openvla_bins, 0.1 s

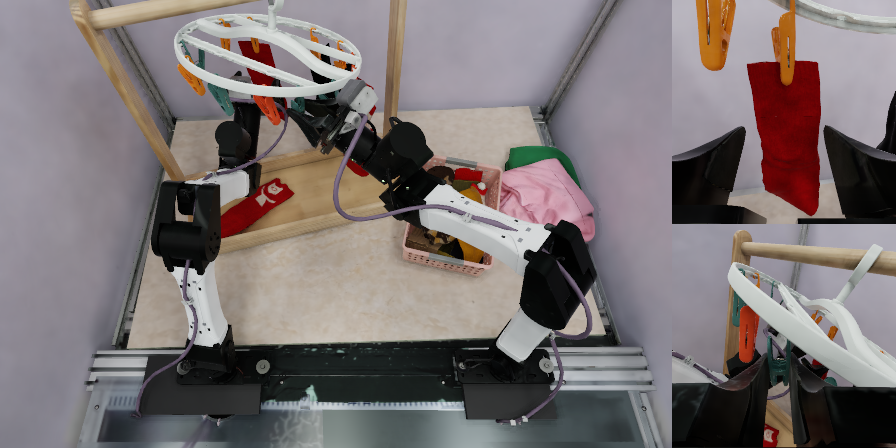R -64 -198 692, -80 -60 -10, 57 -79 22, 20. L -180 -337 936, 10 -99 5, 99 9 -11, 86. Camera 955, -4 -48 -88

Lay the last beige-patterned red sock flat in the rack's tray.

128 128 128 128 128 128 0 128 128 128 128 128 128 255
